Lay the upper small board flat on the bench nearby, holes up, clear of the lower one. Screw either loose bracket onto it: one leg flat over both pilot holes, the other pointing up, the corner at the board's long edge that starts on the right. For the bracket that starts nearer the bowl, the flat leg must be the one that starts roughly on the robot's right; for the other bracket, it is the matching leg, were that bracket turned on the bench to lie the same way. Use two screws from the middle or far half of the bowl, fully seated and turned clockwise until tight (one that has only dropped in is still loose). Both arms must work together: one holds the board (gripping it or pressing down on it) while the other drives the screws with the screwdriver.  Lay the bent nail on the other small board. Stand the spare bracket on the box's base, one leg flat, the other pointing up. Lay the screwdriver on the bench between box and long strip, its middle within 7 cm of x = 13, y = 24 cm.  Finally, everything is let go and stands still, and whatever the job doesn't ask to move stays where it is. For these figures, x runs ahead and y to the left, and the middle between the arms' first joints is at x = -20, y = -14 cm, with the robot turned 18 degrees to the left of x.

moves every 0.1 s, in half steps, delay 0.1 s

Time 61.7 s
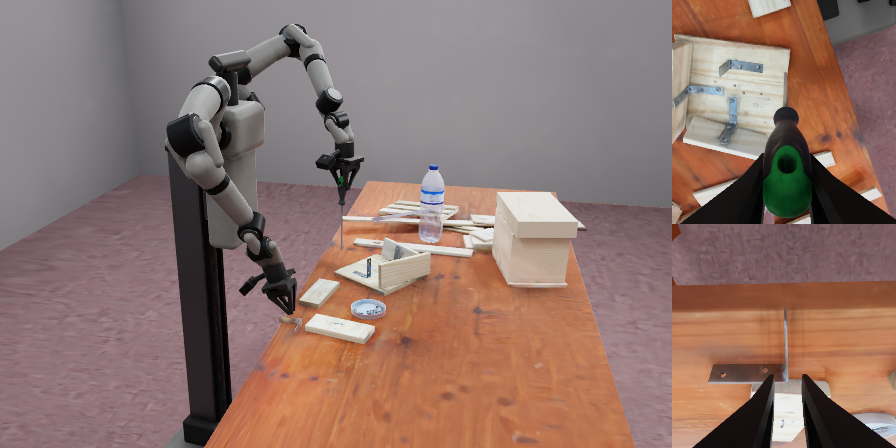C521 R473708636533594493522500598017e419585616 L507647717500600500421500561025e468546779

R505516502
R506514500
R506512500
R506510500
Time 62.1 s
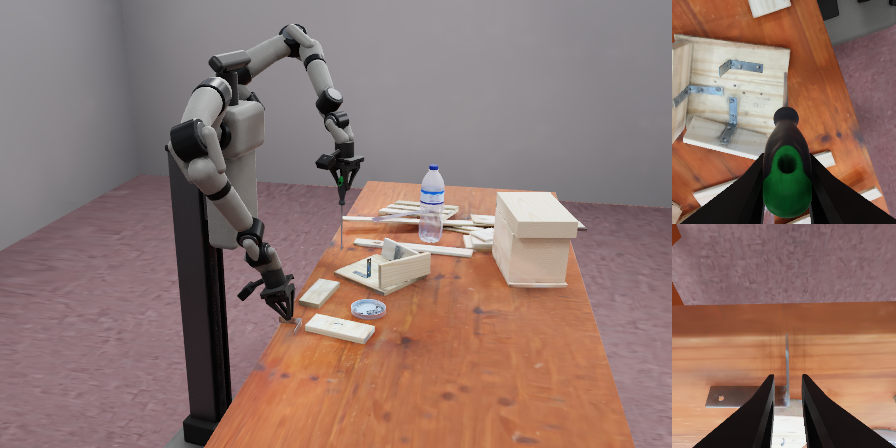C521 R471712636532594493522500598017e421588616 L507647717500600500421500561025e468546779

R509508501e499514496
R508508499e497514497
R503508497
R498506494498500501483
